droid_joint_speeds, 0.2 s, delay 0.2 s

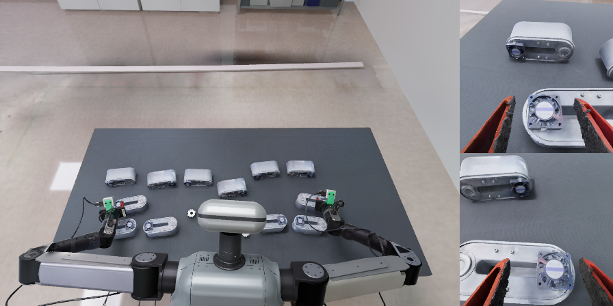R joints 5 100 -54 -90 -53 94, 437 -457 107, 79 -11 -60, -11 -99 4, 57. L joints 10 89 -55 119 52 -121, 354 553 106, 84 23 -49, 25 -97 -3, 57. Camera -129 7 1303, 57 1 -82, 5 -100 2

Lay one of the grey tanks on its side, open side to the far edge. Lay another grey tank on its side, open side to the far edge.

[-0.03, -0.03, 0.04, -0.03, -0.02, 0.03, 0.42, 0.04, -0.01, 0.04, 0.03, 0.04, -0.02, 0.42]
